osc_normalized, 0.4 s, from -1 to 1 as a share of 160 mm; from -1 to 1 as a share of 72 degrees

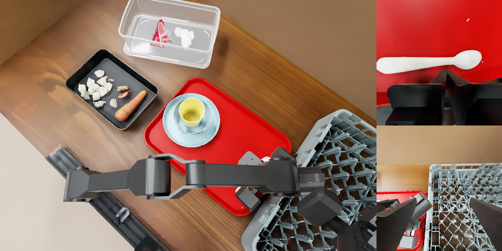R 351 -241 294, 76 3 -64, 3 -100 -1, 86. L 362 -124 23, 20 -1 -98, 98 -6 20, 0. Camera 154 0 762, 24 19 -95, 65 -76 1

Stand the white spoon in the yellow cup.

[0.000, 0.000, 0.000, 0.000, 0.000, 0.000, -1.00, -0.003, 0.097, -0.017, 0.000, 0.000, 0.000, 1.00]
